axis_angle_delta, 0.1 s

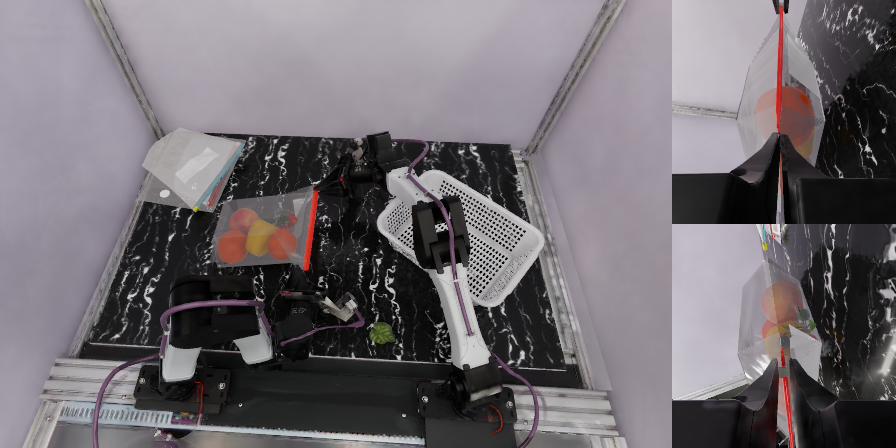R 497 45 104, 8 93 -35, -11 -34 -93, 8. L 244 74 112, 99 -10 -4, -6 -24 -97, 2. Camera -188 -42 967, 55 4 -83, 6 -100 0

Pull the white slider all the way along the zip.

right position: 0.7 -0.5 -0.1; rotation: 0.12 -0.64 -0.76 1.6; gripper: 3.0
left position: -0.2 0.0 0.0; rotation: 0.53 0.18 -0.83 0.4; gripper: 0.0
